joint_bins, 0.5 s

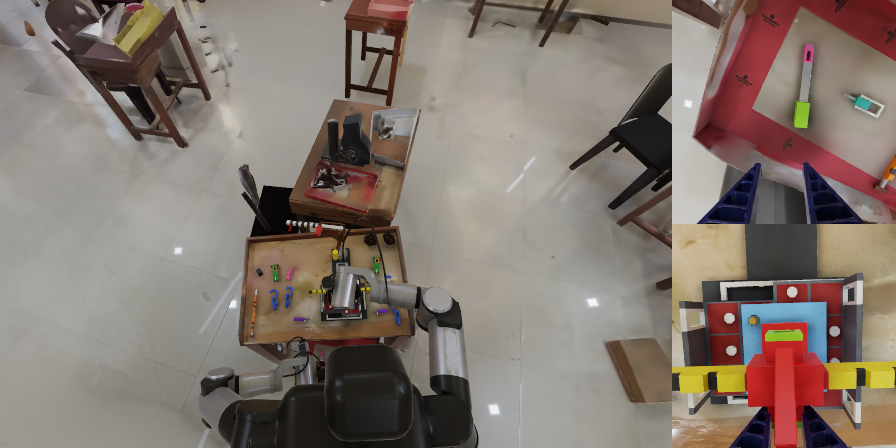R joints -84 -30 69 -89 -65 84 -11, 412 -5 154, 27 1 -96, 0 -100 -1, 20. L joints -27 44 -76 -118 17 78 -11, 175 130 -57, 19 0 -98, 27 -96 5, 29. Camera 51 19 1338, 50 -1 -87, -4 -100 -2

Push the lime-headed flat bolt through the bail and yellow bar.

128 128 128 128 128 128 128 0 138 103 122 170 106 113 139 72
